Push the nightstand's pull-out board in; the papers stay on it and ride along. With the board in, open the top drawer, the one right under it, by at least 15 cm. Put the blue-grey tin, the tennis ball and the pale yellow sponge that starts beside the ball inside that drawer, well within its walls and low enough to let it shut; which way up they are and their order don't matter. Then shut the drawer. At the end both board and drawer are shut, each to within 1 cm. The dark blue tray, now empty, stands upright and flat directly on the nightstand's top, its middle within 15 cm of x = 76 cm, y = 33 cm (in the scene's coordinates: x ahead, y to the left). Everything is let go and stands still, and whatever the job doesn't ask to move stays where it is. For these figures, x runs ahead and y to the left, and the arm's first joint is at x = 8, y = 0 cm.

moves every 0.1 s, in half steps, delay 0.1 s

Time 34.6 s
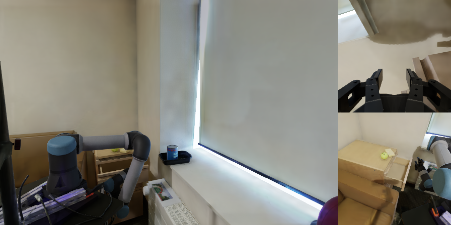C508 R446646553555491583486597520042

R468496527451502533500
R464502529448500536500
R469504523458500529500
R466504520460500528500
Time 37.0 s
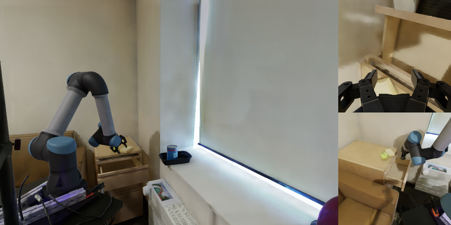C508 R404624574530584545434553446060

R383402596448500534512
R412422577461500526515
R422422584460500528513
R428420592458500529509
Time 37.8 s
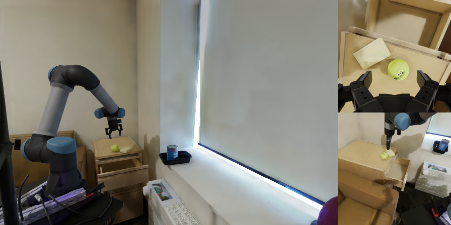C508 R383603596507599512426514434080

R467470546476500516500
R478486529485500510500
R486498514489500506500
R493506507494500503500
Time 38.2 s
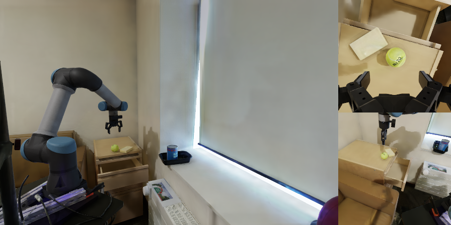C508 R379597603500600502425501434085

R494510503
R496512501
R497512500
R497508500
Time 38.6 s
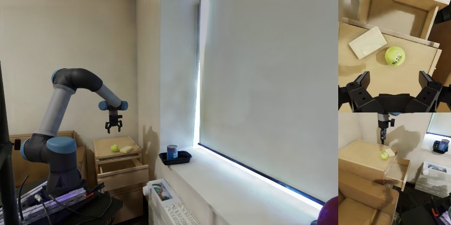C508 R378598604500600501425500433085

R500506500
hold
hold
hold
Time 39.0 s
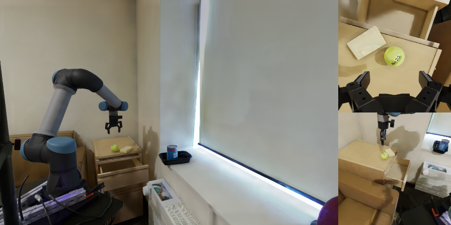C508 R378599603499600500425499434085

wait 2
R501510499
R501522499
R501534499
R501542499
R500548497
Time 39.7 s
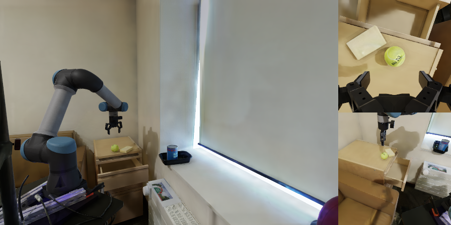C508 R378601604500600501425500434085

R500552497
R501552496
R501548496
R501548496
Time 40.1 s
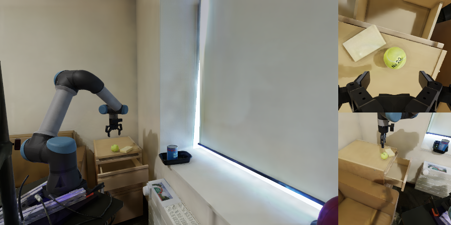C508 R378607604500600501425500434085

R501548496
R501550496
R501552496
R501552496
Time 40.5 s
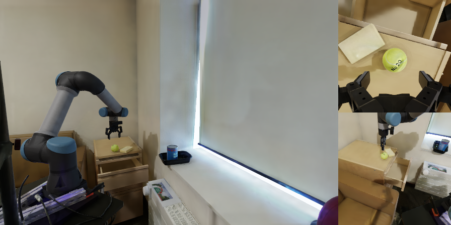C508 R378612604500600501425500434085

R501554496
R501554496
R503548497
R503548497
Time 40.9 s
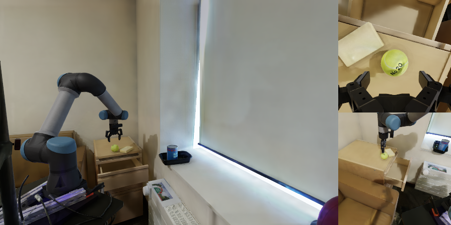C508 R378618604500600501425500434085

R503548497
R501550496
R501552496
R501552496
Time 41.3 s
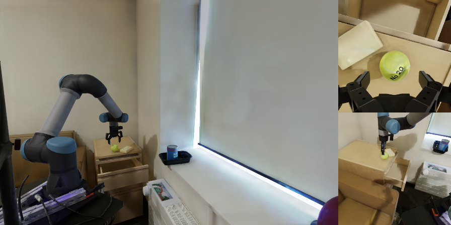C508 R378623604500600501425500434085

R501554496
R501554496
R501548496
R501542496
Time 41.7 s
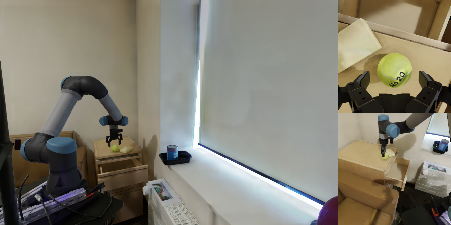C508 R378629603500600501425500434085

R501536496
R501528496
R501522496
R503516497497500500460
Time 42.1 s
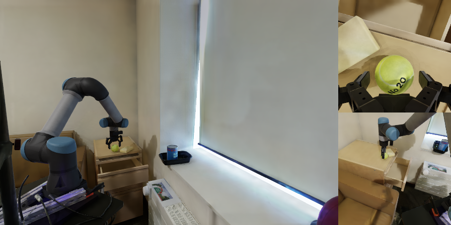C508 R378633603500600501425500434085

R503510497497500500460
R503508497499500501460
R503504497
R503504497500500500460
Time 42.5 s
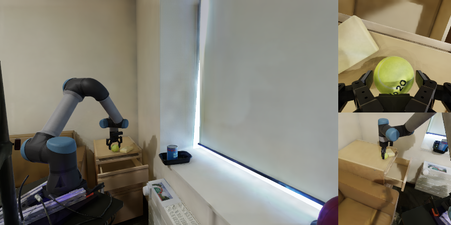C508 R378634603499600500425500434062

R501502499500500500460
R501502499500500500460
R501502499500500500460
hold
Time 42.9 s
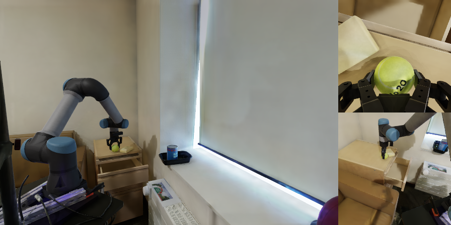C508 R378634603499600500425500434061

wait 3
R500486497
R500472497
R505444486499502499490
R511420474
R529404444500508500490
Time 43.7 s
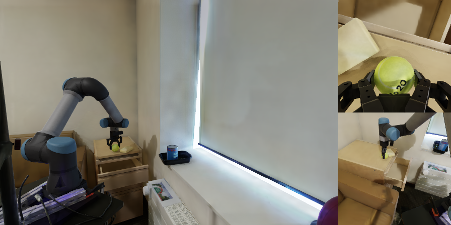C508 R379631602499600500425499434061

R544394417500512500490
R557392394500514500490
R564392379501516499490
R567394370501516499490
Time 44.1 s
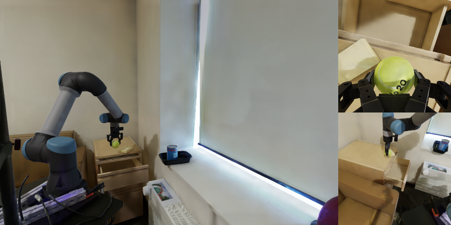C508 R384619592499600499422499437061

R568396366501516499490
R552420397501512499490
R548426407501512499490
R544432414501510499490
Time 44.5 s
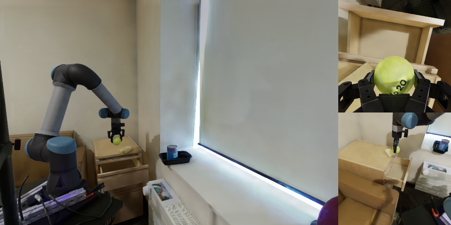C508 R392608578499600499418499442061

R540440424500510500490
R535446431500508500490
R525460451500506500490
R515472470
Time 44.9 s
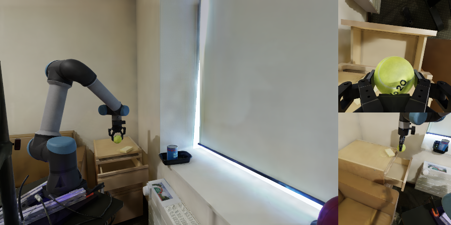C508 R396602569499600499416499446061

R508480483
R503486491
R501490496
R499492499
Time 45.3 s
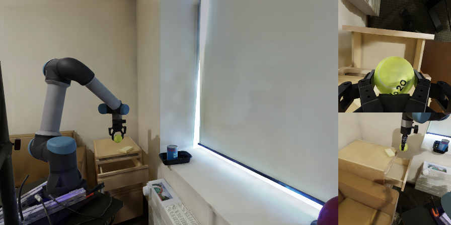C508 R398601567499600499416499446061

R500492500
R499494501
hold
hold
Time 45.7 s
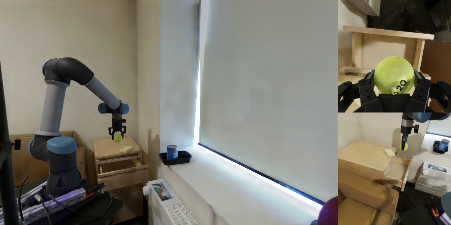C508 R397600566499600499416499446061

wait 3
R502512507
R506544520500502500490
R511594535500504500490
R514652552500506500490
R514710561500508500490
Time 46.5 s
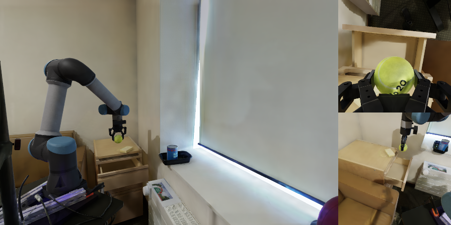C508 R398606569499600500415499447061

R510758559500510500490
R505714544500508500490
R496736530500508500490
R489750514500510500490
